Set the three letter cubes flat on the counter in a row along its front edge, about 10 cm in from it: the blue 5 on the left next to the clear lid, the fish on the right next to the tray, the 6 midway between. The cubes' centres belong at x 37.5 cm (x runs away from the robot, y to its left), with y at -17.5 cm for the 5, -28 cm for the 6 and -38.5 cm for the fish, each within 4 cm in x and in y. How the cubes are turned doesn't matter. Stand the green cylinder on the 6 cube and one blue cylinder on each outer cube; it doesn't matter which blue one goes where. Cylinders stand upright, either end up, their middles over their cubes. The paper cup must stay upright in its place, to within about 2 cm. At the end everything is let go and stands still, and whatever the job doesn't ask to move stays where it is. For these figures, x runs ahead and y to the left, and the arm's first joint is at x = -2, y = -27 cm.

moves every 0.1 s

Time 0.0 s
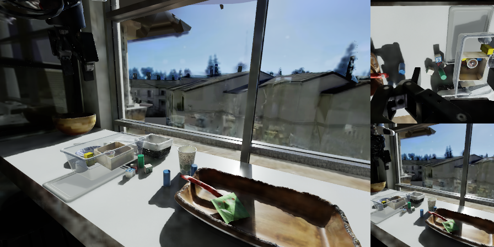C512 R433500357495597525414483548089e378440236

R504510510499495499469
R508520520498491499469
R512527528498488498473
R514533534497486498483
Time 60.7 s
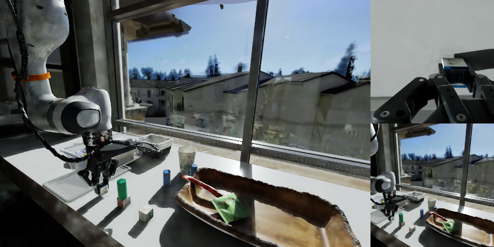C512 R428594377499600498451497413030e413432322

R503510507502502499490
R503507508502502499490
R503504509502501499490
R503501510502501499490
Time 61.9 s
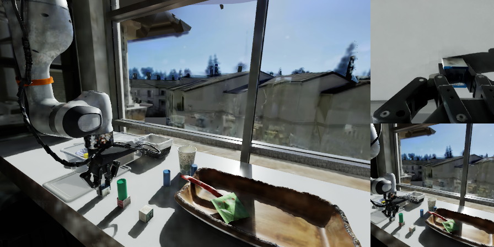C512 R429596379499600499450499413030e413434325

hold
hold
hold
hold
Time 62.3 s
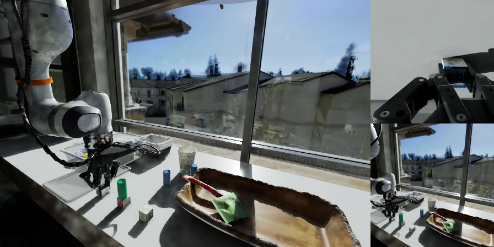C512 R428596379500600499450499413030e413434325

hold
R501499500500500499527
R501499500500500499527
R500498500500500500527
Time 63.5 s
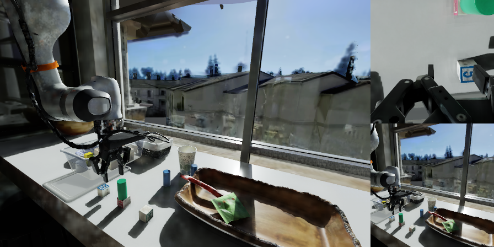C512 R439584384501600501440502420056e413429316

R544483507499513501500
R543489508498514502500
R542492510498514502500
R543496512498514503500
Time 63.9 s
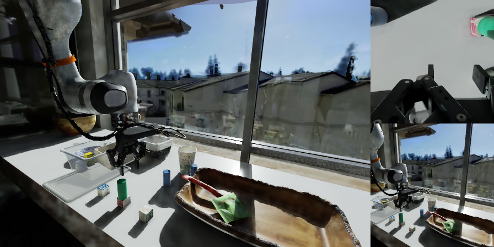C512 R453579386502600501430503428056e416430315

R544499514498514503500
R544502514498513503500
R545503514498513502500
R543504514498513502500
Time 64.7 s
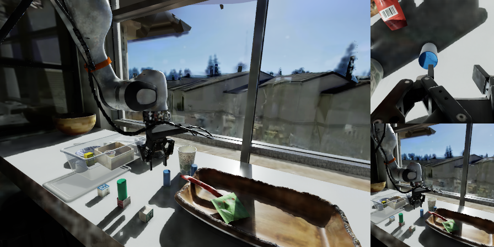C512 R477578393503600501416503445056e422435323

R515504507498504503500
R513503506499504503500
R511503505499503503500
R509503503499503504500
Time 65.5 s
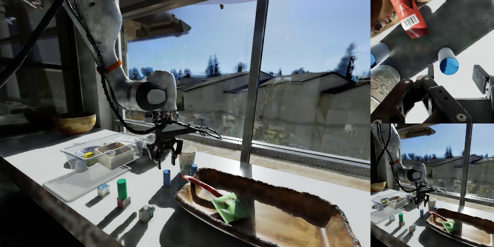C512 R484579396503600500414503449056e425438326

R501503501499501503500
R499503500499501503500
R498503499499501504500
R498502499499501504500
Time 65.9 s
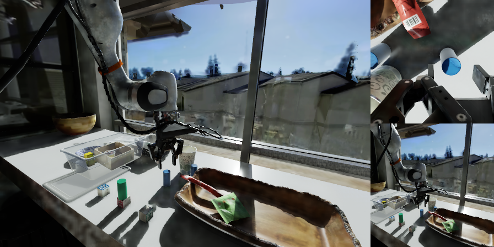C512 R484579396503600500414502450056e425438326

R498502499500501503500
hold
R498501501
R498501501
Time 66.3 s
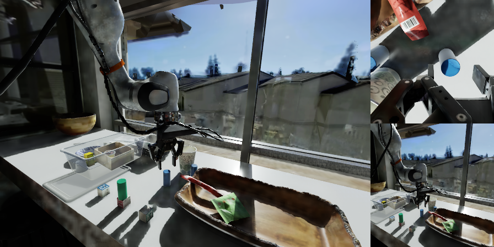C512 R484579396501600500413501451056e426438326

R498500501
hold
hold
hold
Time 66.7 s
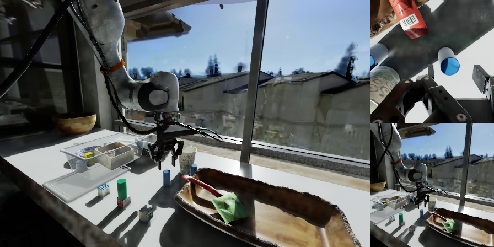C512 R484579396500600500413500450056e426439327

hold
R500508500
R500515501
R501517501
R502519502
R504517503
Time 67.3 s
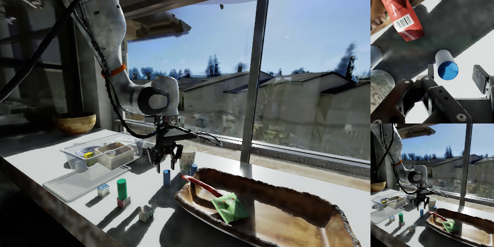C512 R483584395499600499413498450056e427440328

R504515504
R504513504
R504512504
R504511504
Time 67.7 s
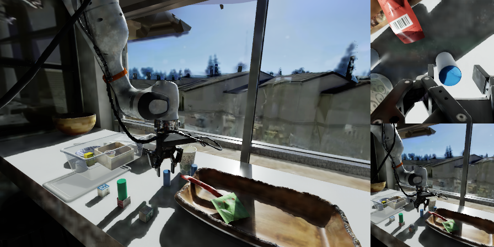C512 R483587395499600499413498450056e428442330

R504511503
R504509503
R504507503
R504504504
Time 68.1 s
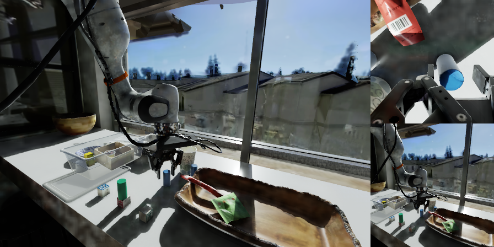C512 R483589395499600499413498450056e429443331

R504502504
R503501504
R503501503501500499460
R502502502501500499460
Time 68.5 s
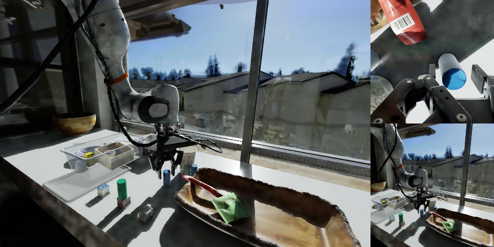C512 R484590396500600499413499450047e429444332

R502502501500500499460
R501501500500500500460
R500500500500500500468
R500500500500500500471
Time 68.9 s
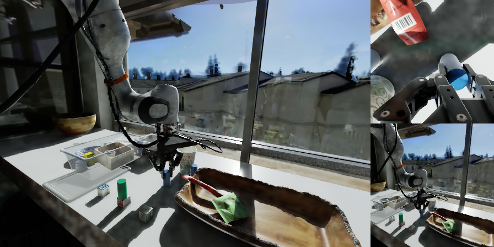C512 R484590396500600500413500450029e429444332

R500500500500500500471
R500500500500500500471
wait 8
R500490499
R500481499
R498467492
R495454484
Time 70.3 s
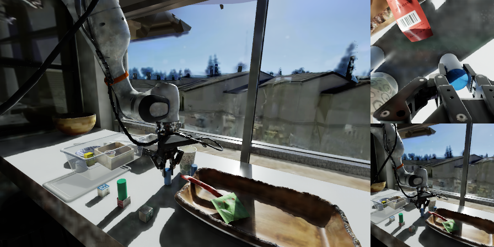C512 R485587397500600501413501450029e429443330

R490452468
R485454454
R481460445
R477469440
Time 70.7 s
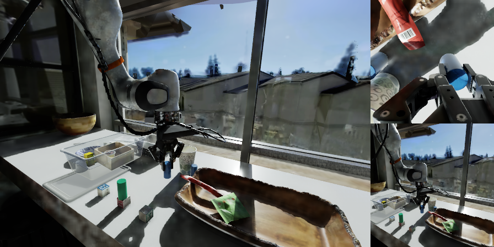C512 R485577389501600501413501451029e425436322

R475475438
R475480438
R479484452
R481486453
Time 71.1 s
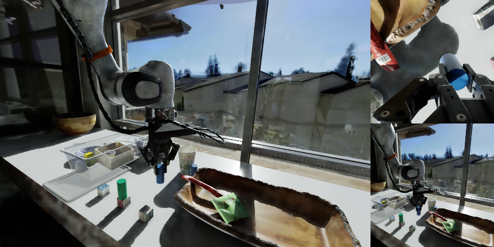C512 R481574376499600499413499451029e422430313

R482489452
R482490447
R484491456
R485497460
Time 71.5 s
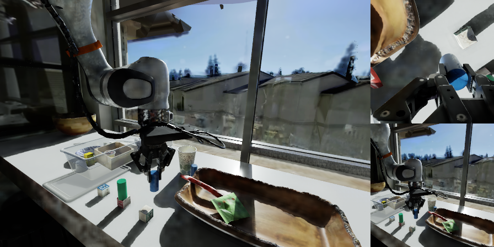C512 R478573365499600499413499451029e420427305

R485502465
R487507468
R488508470
R491503479
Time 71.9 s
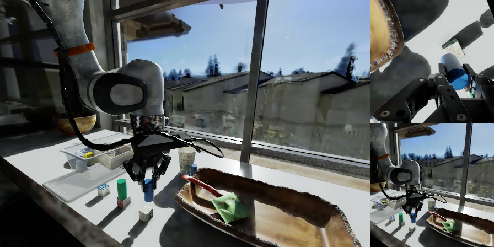C512 R475577356499600499413499451029e419426302

R493503486
R495503492
R496505494
R496507494
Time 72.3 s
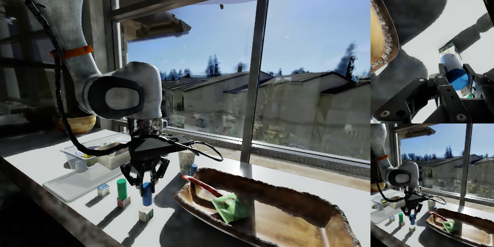C512 R475578355500600500413500450029e420426303

R496509495
R496511495
R496511496
R496509497
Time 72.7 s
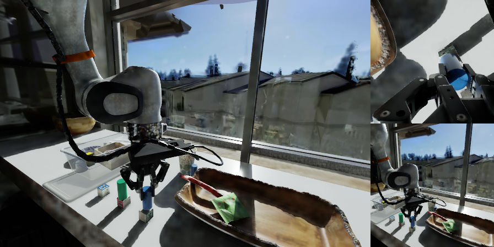C512 R475581354500600500413500450029e421427305

R496506498
R496502498
R497500498
R497499499
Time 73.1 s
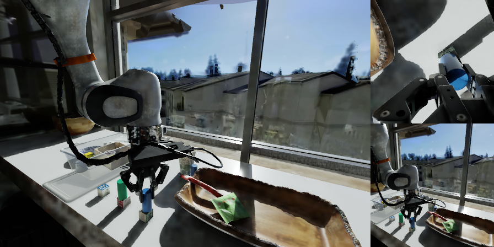C512 R475582354500600499413500450029e421427306

R497499499
R497499499
R497499499
R497499499
R497499499
R498498500
R498498500
R498498500
R498498500
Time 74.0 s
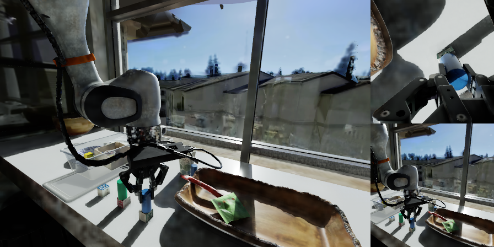C512 R474583353500600499413500450029e421427306

R498498500
R499498501
hold
hold
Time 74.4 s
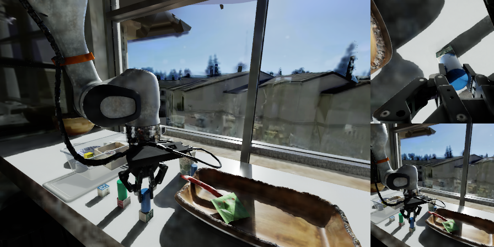C512 R474582353500600500413500450029e421427305

hold
hold
hold
R500500499500500500527
R500500499500500500527
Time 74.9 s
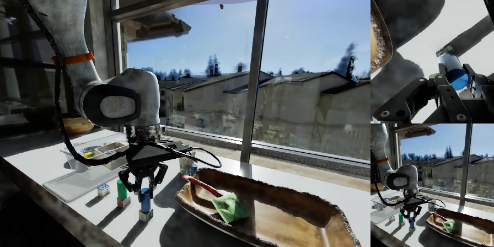C512 R474582353500600500413500450034e421427305

R500499499500500500527
R500498499500500500518
R500486499500500500509
R500475499
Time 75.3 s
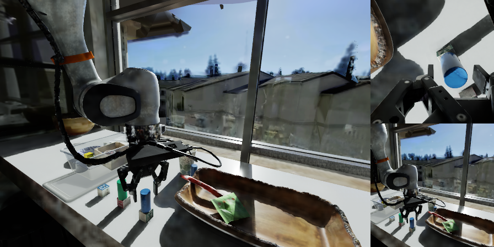C512 R474581354500600500413500450057e420426304

R507466507501500501500
R514460515503500502500
R522468525504500503500
R529479532505499504500
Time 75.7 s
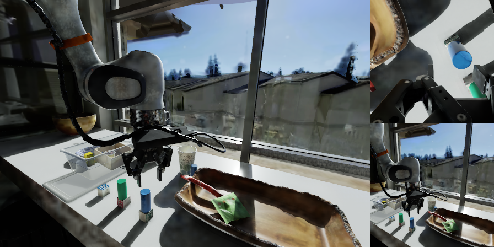C512 R477571359499600505413502450057e418424298

R533491536505499505500
R536501538504499505500
R539508539503498505500
R540512539503498505500
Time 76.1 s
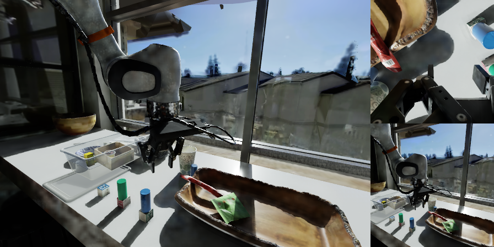C512 R485566369495599514414503450056e420426303

R541515540503498505500
R541515541503498506500
R540516542503498506500
R540516543504498506500
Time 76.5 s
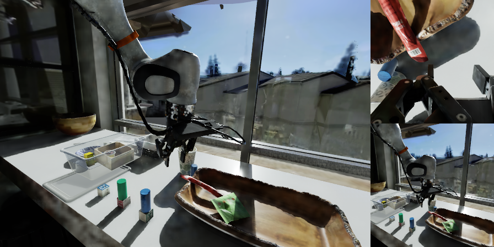C512 R494567381491598520414502449056e426431312

R539518544504498506500
R538519544505498506500
R537522544505498506500
R535524542505498506500
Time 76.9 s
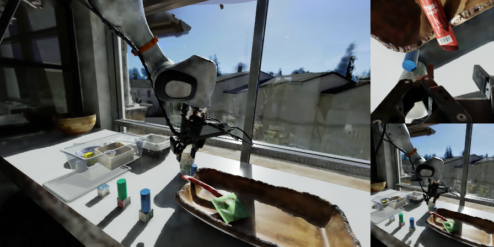C512 R502567391487596525414502449056e432436319

R532525539504498506500
R527524533503499505500
R521525528502499504500
R515526523502499504500
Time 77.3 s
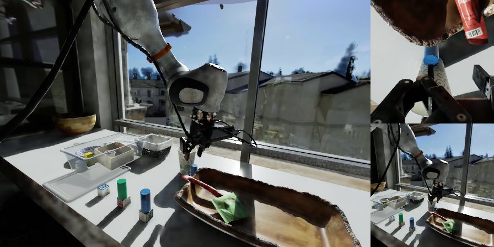C512 R510571401484594530415502448056e439444325

R511525518501499504500
R509524515501499504500
R508522512500499503500
R508521511500499503500
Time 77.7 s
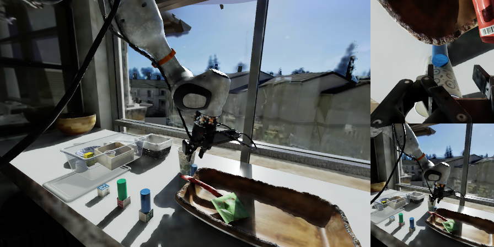C512 R511574405483594531415502448056e441448327

R507520510500499503500
R506520510501499503500
R506520508501499503500
R505518506500499503500
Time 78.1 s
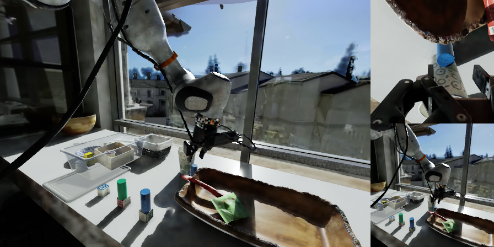C512 R512576407482593532415502447056e443450329

R504517503
R503515502
R502514502
R502514501
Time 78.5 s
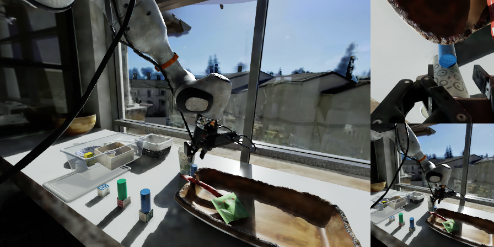C512 R513576408482593532415502447056e443451329

R502514501
R503513501
R503510501
R502505501
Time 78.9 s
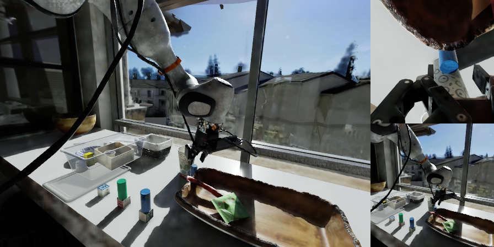C512 R513580408480593531415500447056e445453330

hold
R499497500
R499496499
R499497498
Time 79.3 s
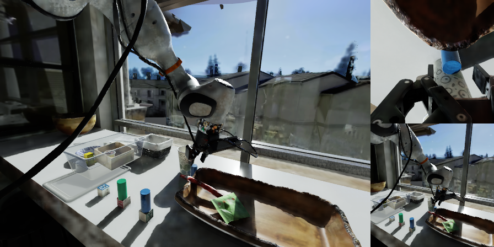C512 R514580409480593532415500447056e446454330

R498498498
R498498497
R498498497
R498498497
R498498497
R498498497
R498498497
R498499497
R498499498
R499500498
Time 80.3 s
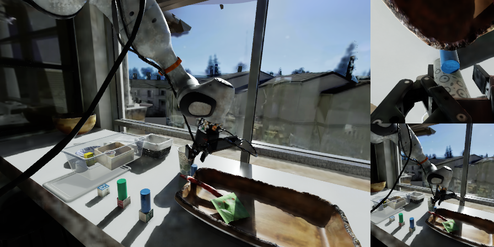C512 R513579408480593531415500447056e446453330

hold
hold
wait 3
R499508503
R498513505
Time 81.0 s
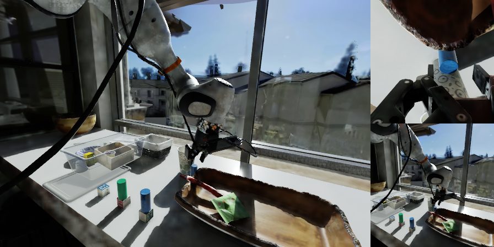C512 R513580408479593531415499447056e446453330

R497518506
R498520508
R501518508
R503518509
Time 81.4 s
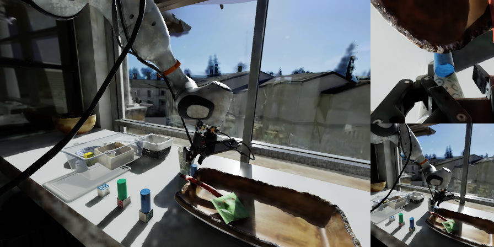C512 R511582408478593530416498446056e446454331

R504517510
R504517511
R504518512
R505518512
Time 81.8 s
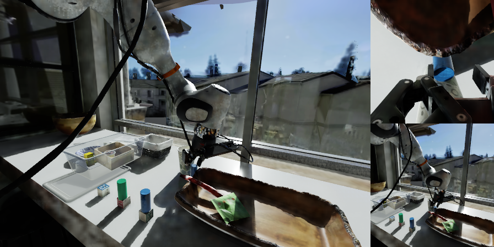C512 R510585408478593530416498446056e446455331

R506516512
R507513512
R507510512502501498500
R508509512502501498500
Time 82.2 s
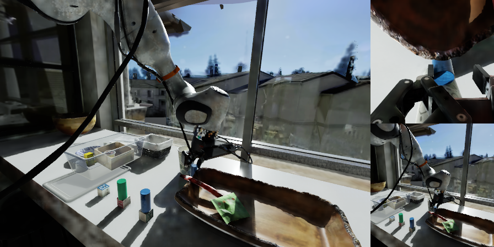C512 R509587408478593529416497446056e446456332

R507508511502501498500
R506508510
R504507507
R503504504
